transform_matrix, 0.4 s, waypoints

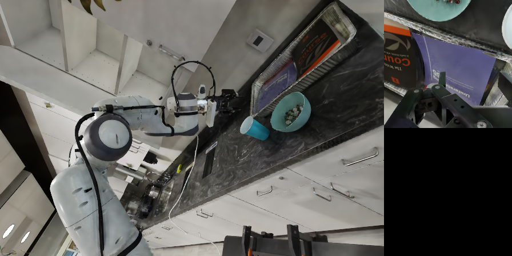R 726 17 196, 34 -36 -87, -17 88 -43, 70. Camera 70 -543 529, 57 80 -20, 25 -40 -88
matrix: -0.924 -0.175 0.341 0.726 -0.299 0.885 -0.357 0.017 -0.239 -0.432 -0.870 0.196; gripper: 0.070

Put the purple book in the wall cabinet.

matrix: -0.898 -0.292 0.330 0.778 -0.415 0.813 -0.410 0.076 -0.149 -0.505 -0.850 0.148
